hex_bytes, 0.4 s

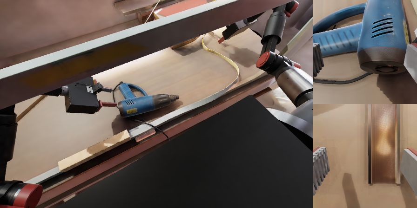R 392 568 755, -23 90 36, 85 0 53, 57. L -182 499 315, 69 67 27, 36 0 -93, 66. Base. Head -29 60. Camera 613, 0 87 49, 100 1 0

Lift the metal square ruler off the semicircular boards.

7F28D786582283D7AE32E82F7BE8197EF80581010D800800800800800
